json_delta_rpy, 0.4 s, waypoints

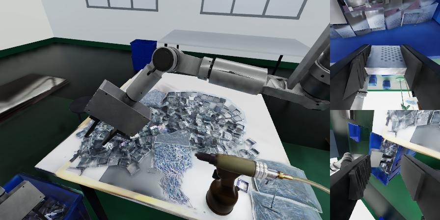R 575 187 289, 0 64 -77, 2 -77 -64, 43. L 446 423 -50, -19 -44 -88, 92 -38 -1, 40. Base. Camera 251 -3 624, 81 -1 -59, 1 -100 3

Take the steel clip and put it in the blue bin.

{"right": {"position": {"x": -0.1, "y": 0.2, "z": -0.1}, "grip": 0.61}, "left": {"position": {"x": -100.1, "y": 105.4, "z": -47.1}, "rotation": {"roll": 8.6, "pitch": 6.3, "yaw": -12.4}, "grip": 0.40}, "base": {"forward": 0.0, "left": 0.0, "turn_left": 0.2}}
